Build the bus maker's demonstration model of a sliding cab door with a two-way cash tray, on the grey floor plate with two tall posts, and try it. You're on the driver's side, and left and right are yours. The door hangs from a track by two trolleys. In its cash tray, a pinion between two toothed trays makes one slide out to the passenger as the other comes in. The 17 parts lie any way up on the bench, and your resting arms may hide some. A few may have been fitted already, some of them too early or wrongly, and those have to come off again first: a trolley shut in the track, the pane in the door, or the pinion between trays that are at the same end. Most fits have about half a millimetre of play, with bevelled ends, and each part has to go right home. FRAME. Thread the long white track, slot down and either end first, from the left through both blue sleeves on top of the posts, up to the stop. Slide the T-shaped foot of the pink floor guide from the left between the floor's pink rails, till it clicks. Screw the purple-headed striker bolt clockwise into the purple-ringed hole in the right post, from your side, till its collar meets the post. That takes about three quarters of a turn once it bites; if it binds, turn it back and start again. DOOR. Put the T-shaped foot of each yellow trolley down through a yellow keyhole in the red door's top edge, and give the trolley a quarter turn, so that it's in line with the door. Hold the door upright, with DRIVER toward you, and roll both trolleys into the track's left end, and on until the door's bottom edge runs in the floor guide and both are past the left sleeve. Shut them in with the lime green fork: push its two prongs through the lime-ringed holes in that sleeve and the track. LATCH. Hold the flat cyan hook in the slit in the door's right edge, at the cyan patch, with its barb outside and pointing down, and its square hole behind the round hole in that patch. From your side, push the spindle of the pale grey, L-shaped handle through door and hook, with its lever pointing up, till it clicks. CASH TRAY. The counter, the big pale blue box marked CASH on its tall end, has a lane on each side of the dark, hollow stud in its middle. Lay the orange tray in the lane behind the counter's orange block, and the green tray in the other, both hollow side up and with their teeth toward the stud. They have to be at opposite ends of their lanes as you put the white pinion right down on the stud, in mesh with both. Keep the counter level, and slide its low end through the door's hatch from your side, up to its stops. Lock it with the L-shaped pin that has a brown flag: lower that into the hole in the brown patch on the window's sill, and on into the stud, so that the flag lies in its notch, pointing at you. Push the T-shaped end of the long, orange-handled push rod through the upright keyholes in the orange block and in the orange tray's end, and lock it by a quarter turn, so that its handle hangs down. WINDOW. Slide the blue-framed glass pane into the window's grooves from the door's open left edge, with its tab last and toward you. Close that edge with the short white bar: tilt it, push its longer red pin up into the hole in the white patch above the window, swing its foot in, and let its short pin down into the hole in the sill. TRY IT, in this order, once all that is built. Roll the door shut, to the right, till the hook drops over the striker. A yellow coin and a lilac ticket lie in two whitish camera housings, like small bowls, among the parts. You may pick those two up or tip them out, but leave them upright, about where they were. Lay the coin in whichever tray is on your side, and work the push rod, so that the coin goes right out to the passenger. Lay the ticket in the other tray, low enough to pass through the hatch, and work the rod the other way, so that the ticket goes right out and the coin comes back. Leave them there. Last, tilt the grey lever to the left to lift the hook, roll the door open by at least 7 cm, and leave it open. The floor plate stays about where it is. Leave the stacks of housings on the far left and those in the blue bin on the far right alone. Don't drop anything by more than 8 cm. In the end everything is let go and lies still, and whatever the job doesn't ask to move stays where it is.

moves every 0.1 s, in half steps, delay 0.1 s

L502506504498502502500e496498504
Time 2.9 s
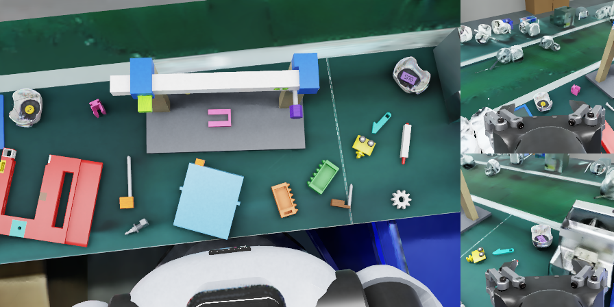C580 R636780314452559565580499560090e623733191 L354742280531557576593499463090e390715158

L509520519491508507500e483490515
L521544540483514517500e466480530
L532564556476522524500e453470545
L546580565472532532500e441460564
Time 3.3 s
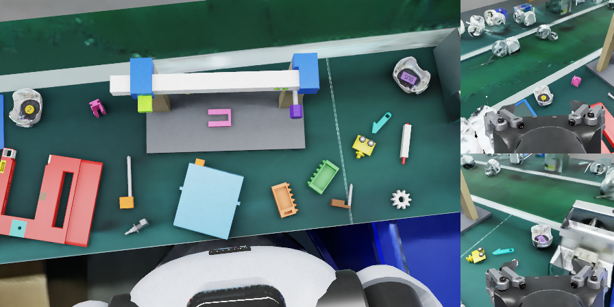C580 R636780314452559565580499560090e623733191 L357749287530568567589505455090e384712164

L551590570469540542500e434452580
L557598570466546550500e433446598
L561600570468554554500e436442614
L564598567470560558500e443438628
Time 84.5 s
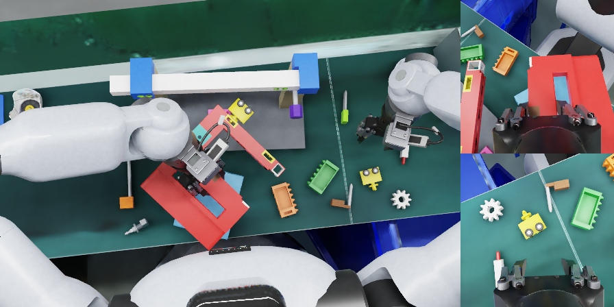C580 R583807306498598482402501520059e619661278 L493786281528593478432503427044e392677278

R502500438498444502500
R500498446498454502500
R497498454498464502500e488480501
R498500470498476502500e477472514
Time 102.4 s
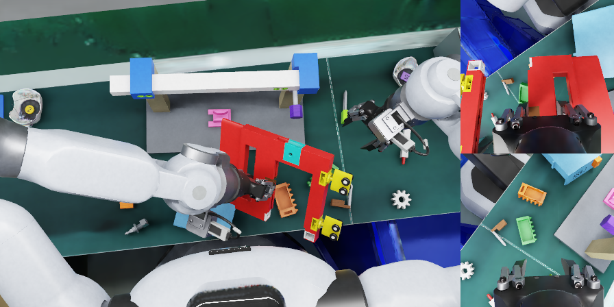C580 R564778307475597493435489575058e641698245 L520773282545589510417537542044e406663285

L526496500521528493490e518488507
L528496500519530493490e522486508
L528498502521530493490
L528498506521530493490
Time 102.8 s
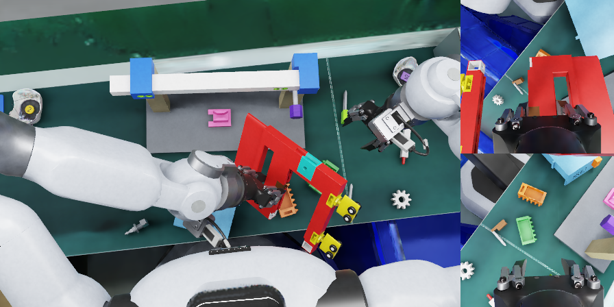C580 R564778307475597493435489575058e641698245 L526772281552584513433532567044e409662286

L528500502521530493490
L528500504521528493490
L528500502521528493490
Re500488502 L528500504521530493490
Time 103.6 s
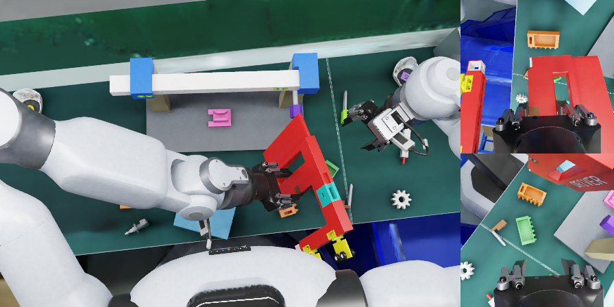C580 R564778308475597494435488575058e641697245 L537772281565575510472511595044e416661289

L524500504517524493490
L520500505512520495490
L516500505508512497490e498518506
L512498505506506496490e490522503
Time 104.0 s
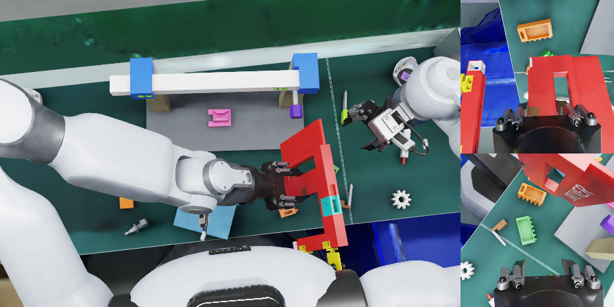C580 R564778307475597493435489575058e641697245 L540773281568573507487502599044e418662291

L510494503
L506494504
L506496504
L506496504
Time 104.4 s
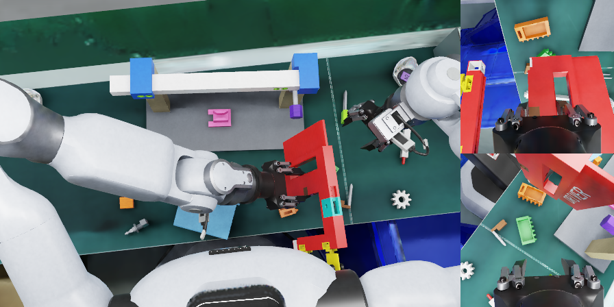C580 R564778307475597493435488575058e641697245 L541773281569572507488502599044e418664291

L506496502
L504496502
L502496500
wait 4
R493488491496504506500
R487476483491510513500
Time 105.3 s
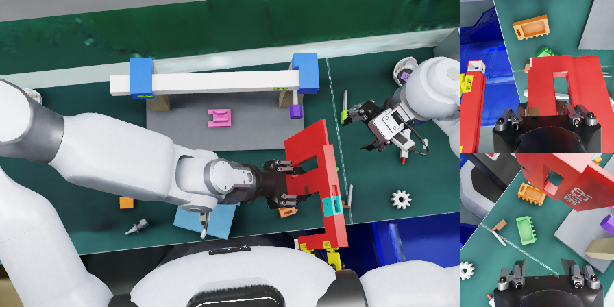C580 R563777306473596492436489576058e641696243 L541772281569572507488501599044e417664291

R489466479491514519500
R488462477489516521500
R490466477489516519500
R489470479489514519500
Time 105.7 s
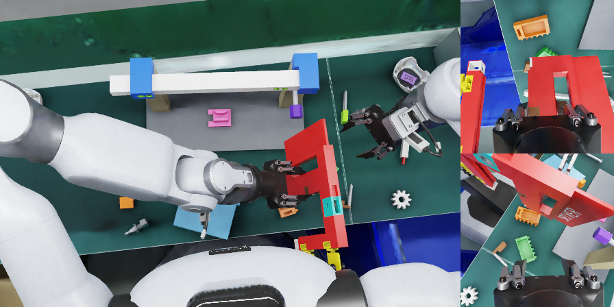C580 R560770301458590488447486583058e642692237 L541772281569572507488501599044e417664291

R486468473486516523500
R482466469482520527500
R481468459478524531500
R477472454478526535500
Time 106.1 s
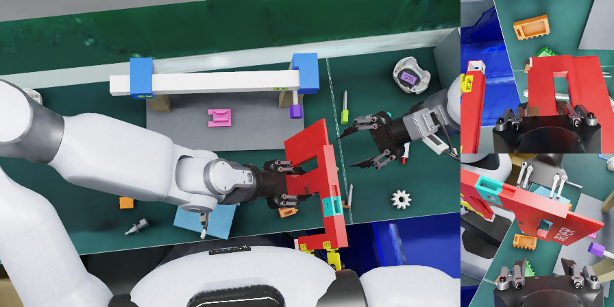C580 R555762295439578485461487591058e642686229 L541772281569572507488501599044e417664291

R477484450475528536500
R476492448473526536500
R477498452478522531500
R483500461482518525500e493462489
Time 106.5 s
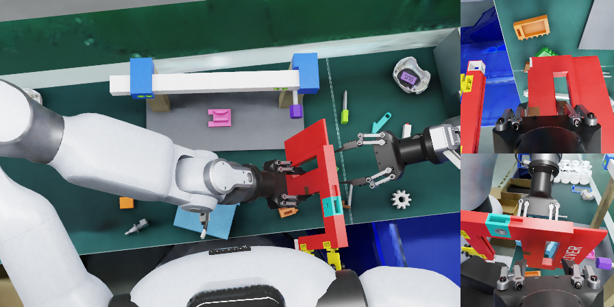C580 R551759287420559487480494598058e641679221 L541772281569572507488501599044e417664291

R488500471487510517500e494470500
R493502481491506509500
R496500494
R498502496
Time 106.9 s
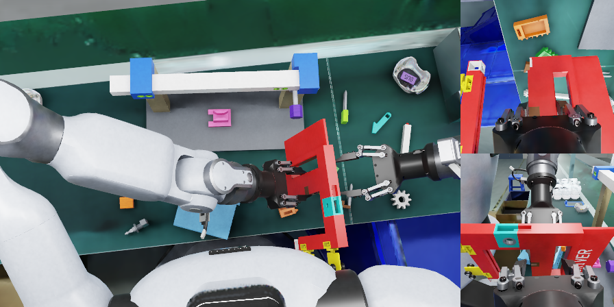C580 R549758283413548490488500599058e640674220 L541772281569572507488501599044e417664291

R496500496
R498500496
R498500496
hold
R484510495
R472516494
R468514492
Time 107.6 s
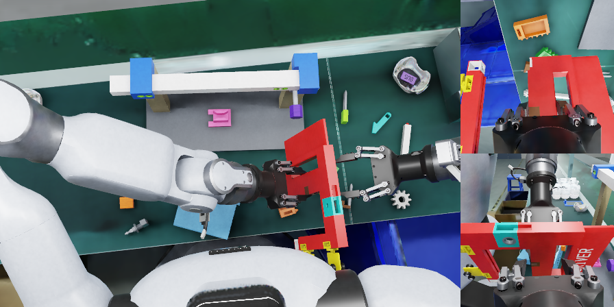C580 R546760282413549490488500599058e640674221 L541772281569572507488501599044e417664291

R474512494
R480510495
R482508495
R486508497
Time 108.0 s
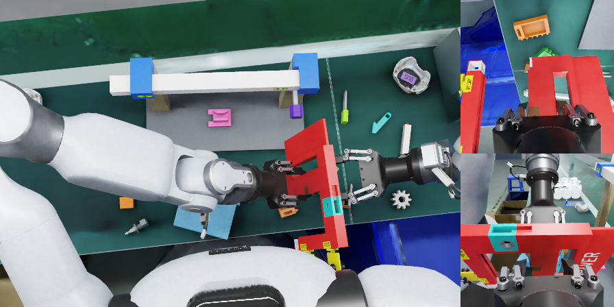C580 R542762282413548490488500599058e641676223 L541772281569572507488501599044e417664291

R486506497
R486506497
R488506497
R490504497
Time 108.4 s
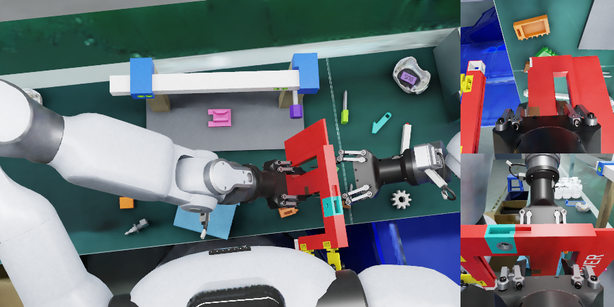C580 R540763281413548490488500599058e641677224 L541772281569572507488501599044e417664291

R492504497
R494502498
hold
R498500500498500500460
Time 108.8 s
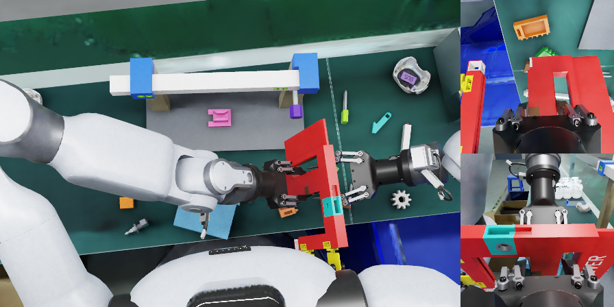C580 R539764281413548490488500599058e641677224 L541772281569572507488501599044e417664291

R498500500498500500460
R500500500500498500460
R500500500500498500460
R500500500500500500460
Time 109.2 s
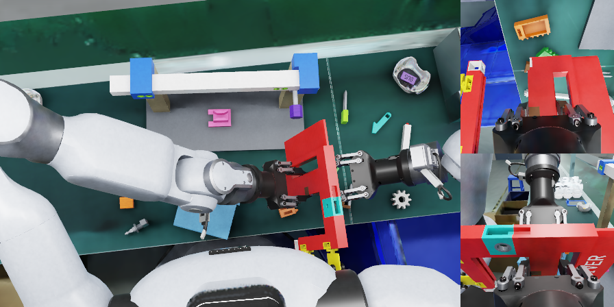C580 R539764281413548489488501599044e641678224 L541772281570572507488501599044e417664291

R500500500500500500460
hold
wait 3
L500500502500500500514
L500500502500500500514
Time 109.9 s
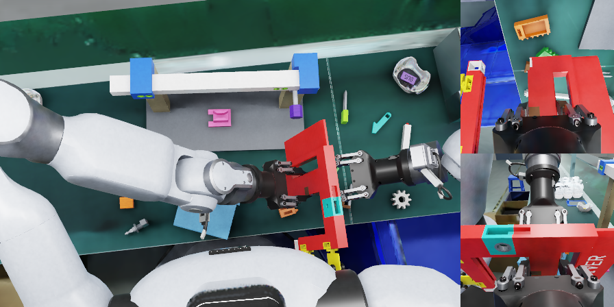C580 R539764281413548489488501599044e641678225 L541772281570572507488501599044e417664291

L500500502500500500512
L498504498
L498504498
L498504498
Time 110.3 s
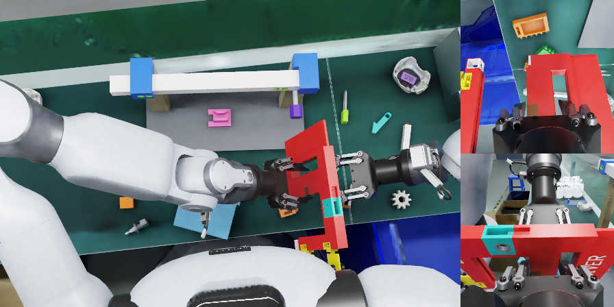C580 R539764281413548489488501599044e641678225 L541772282570571507488501599056e416663290

L498504498
L488492497
L478482496
R497502510494502502490 L466468496
R493504518488506503490 L458460493
R494506528479510507490 L446464494498496500500
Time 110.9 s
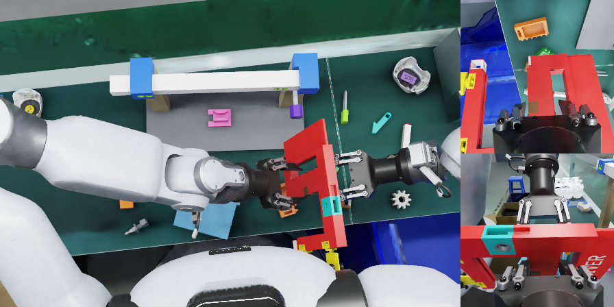C580 R538764282412547488490505599044e642680227 L536766281570571507488501599056e409660284

R494506530471512510490 L436472494494492498500
R496506528469514510490 L416486490488484493500
R499506520467516510490 L402496491485478491500
R499508514467514508490 L399506489483474491500
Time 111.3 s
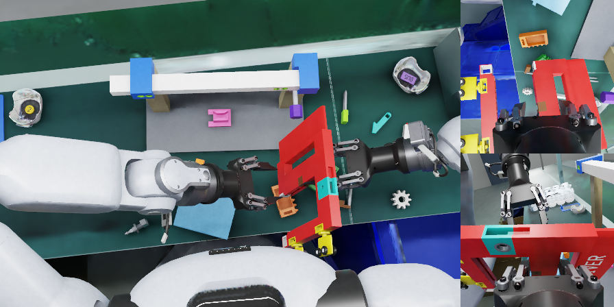C580 R536764287408537488498527596044e642686232 L520762280572569509479509597056e392659269

R499508512469512508490 L402510491483472489500
R499504512473512508490 L412510490483476491500
R501506510476510506490 L420508492485478491500
R502506506479508507490 L434504495488482493500
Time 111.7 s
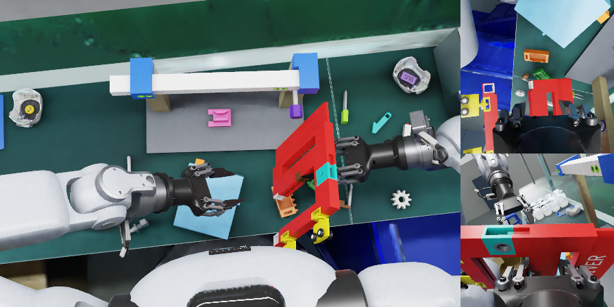C580 R535765290405529489504545589044e642689235 L501764279574565514464521591056e374665245

R500504506484508505490 L446504496488484493500
R500504504486506503490 L452504499490486493500
R500502504486506505490 L452506501492486495500
R500502504484506505490 L448504500492484495500
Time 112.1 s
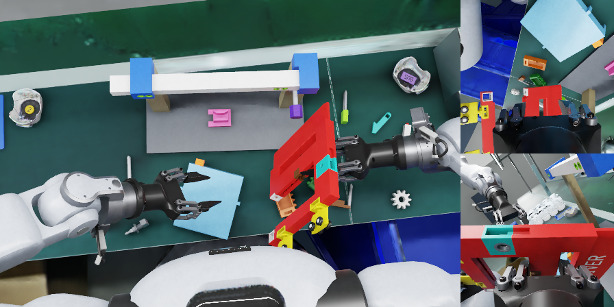C580 R535765291403524491506555583044e642691237 L491765278575564516456529585056e367671225

R502504504482506505490 L446502500490484493500
R500502504481508507490 L448498504491482489500e521396491
R500504504479510507490 L424512503488480495500e533354514
R500504504477510506490 L412516496484478495500
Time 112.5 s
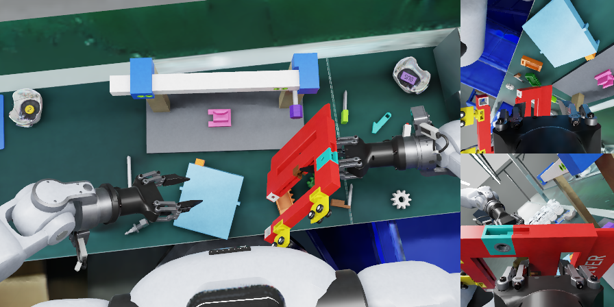C580 R534765292402519494508566574044e642692238 L480765278577560521449538577056e368666213

R500504506476510506490 L408514496484476495500
R500504506471512508490 L398516497482474495500
R500504506469512510490 L394516495481472491500
R500506504467512510490 L386518498481470491500
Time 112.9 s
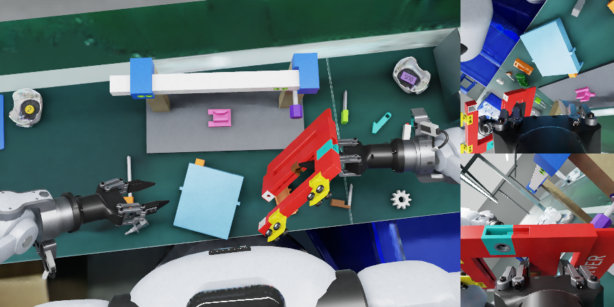C580 R534765294401512500510580559044e642694239 L461767276577558527440551562056e375650214

R500504504467514512490 L382518496480470493500
R500502504465514512490 L380516498480470493500
R498504502465514510490 L380516496481470491500
R498504504467514510490 L380516496481470491500
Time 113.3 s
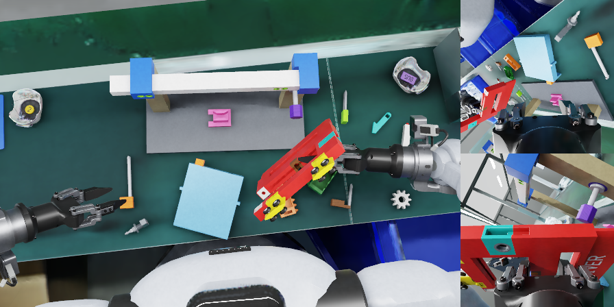C580 R534765296400505508508593537044e642695239 L439769275575556534434563541056e377645213

R498502500467512512490 L380518494481470491500
R496500500467512512490 L382516494481470491500
R496500500465514510490 L382518494479470490500e495508518
R496500498469512510490 L380518494481470491500e493512520
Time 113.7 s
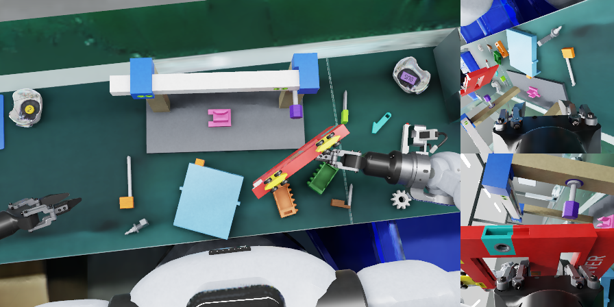C580 R534766298402501518503599512044e642695239 L416771275572555542434573517056e376646214

R498500498473510510490 L380520490480472493500
R498500498484504505490 L398516491482476493500
R496498496 L416512494486480495500
R498496498 L444510496490486495500
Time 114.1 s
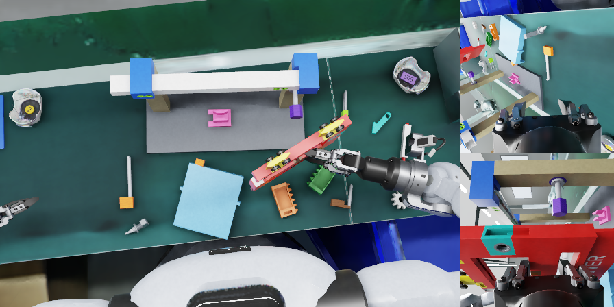C580 R533766298403500522500600500044e642695239 L397773274568556548438578497056e375649216

R498494498 L464508496494490498500
R498494498 L484504499
R500496500 L494502498
hold
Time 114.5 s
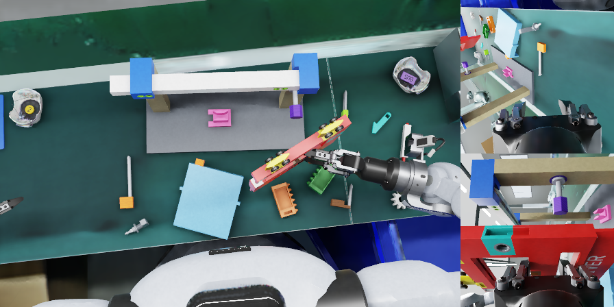C580 R533766297402500522500600500044e642695239 L392774273566556549439579493056e374650216

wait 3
R474496496504504500490
R448494492508508499490
R413488480508510499490
R393486477510512499490
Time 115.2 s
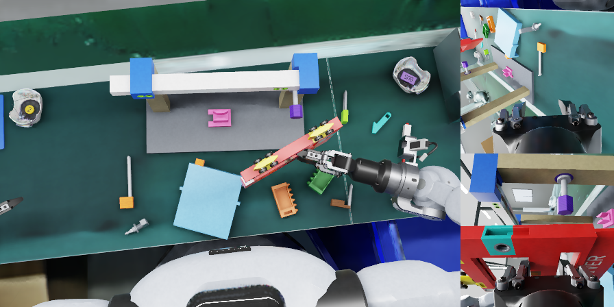C580 R525765298404501528503600506044e641698240 L392774273566556549439579492056e374651216

R383480476512512503490
R383482478512514503490
R385486482512516503490
R385486484512516503490
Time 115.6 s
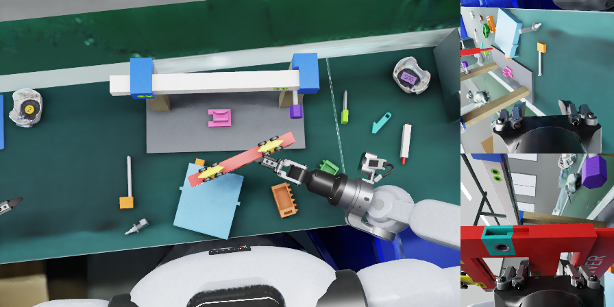C580 R503763296408498539505599516044e638711244 L392774273566556549439579492056e374651216

R386492490512518505490e457628511
R388494494512518507490e442644500
R391496506512522507490
R393502513514522507490
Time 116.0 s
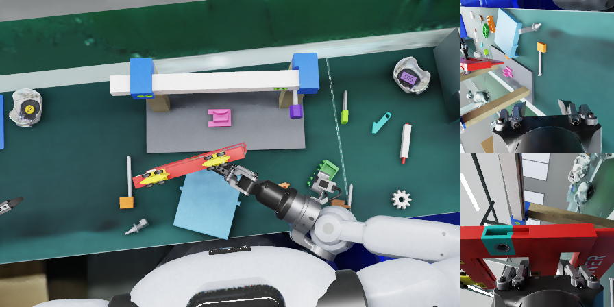C580 R480762296415491551505596526044e627736247 L392774273566556549439579492056e374651216

R391508514510520507490
R393516517506518506490e384630460
R394516523504516506490e378620437
R403524535499518508490
